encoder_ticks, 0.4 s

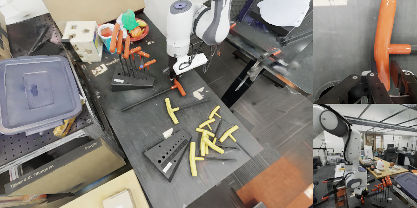R joints -36 56 6 -128 -26 185 97, 422 -143 26, 6 13 -99, 96 -26 3, 24. Camera 808 145 706, -30 -33 -89, -74 67 0
1641,2690,2120,591,1753,4154,3153,24

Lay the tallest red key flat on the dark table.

1657,2698,2103,592,1747,4169,3153,34
